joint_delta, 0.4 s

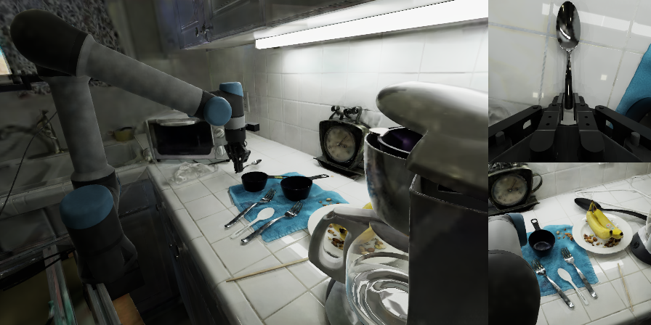R joints -191 -87 116 -120 -90 -18, 484 46 35, 0 0 -100, 13 -99 0, 12. Camera 68 -681 402, 48 79 -39, 83 -55 -8

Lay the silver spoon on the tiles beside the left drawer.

R499510510482500499492
